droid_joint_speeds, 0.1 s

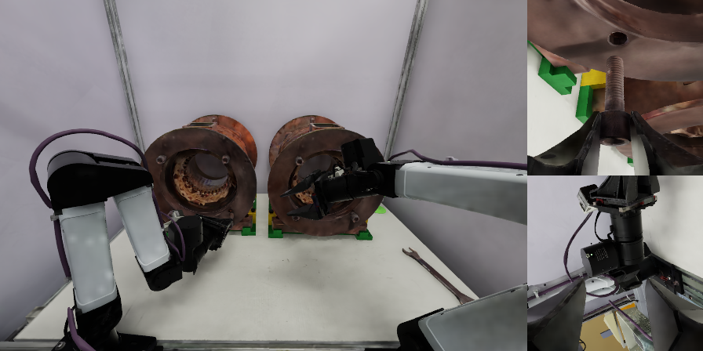R joints 23 65 52 -21 -38 70, 237 -65 239, 37 82 -43, -22 -38 -90, 45. L joints -42 97 11 80 -39 -77, 317 125 108, 100 -6 -7, 5 -31 95, 22. Camera -238 -42 500, 93 8 -37, 9 -100 0

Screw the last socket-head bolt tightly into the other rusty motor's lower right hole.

[0.00, 0.00, 0.00, 0.00, 0.00, 0.00, 0.50, 0.00, 0.00, 0.00, 0.00, 0.02, -0.01, 1.00]
